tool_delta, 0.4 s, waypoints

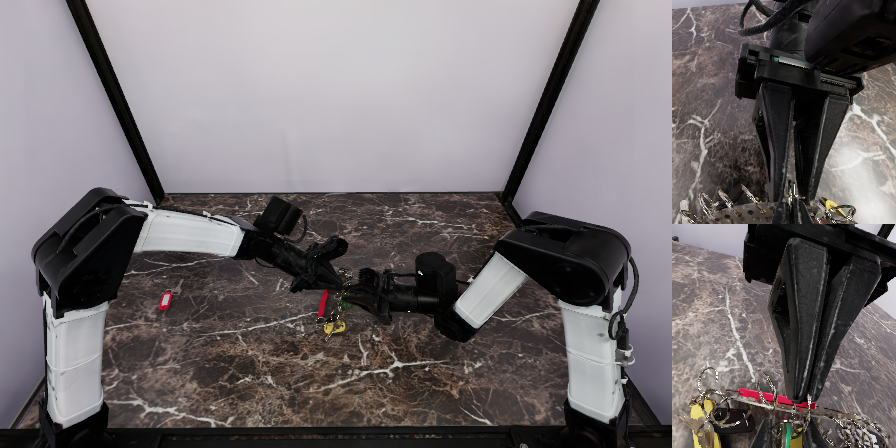R 30 588 450, -95 20 23, 17 -29 94, 19. L 3 563 457, 84 51 -16, -17 -2 -98, 2. Camera 656, 0 65 76, 100 0 0

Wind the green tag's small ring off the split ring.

R500500500500500500513 L500500500500500500498
